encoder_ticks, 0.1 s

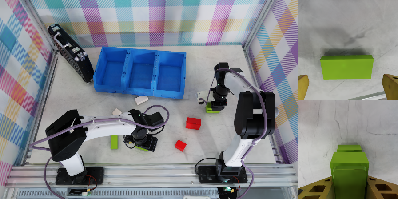R joints -1 101 68 -57 -1 -92, 311 -309 53, 0 2 -100, 100 2 0, 31. L joints -64 99 62 -52 0 -45, 129 41 39, 0 0 -100, -33 -94 0, 85. Camera -165 -12 950, 50 1 -87, -1 -100 -2
2034,3200,2827,1401,2035,998,31,1320,3170,2748,1454,2044,1536,85

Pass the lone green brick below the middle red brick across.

2032,3204,2823,1411,2039,1000,0,1320,3177,2735,1477,2046,1538,85
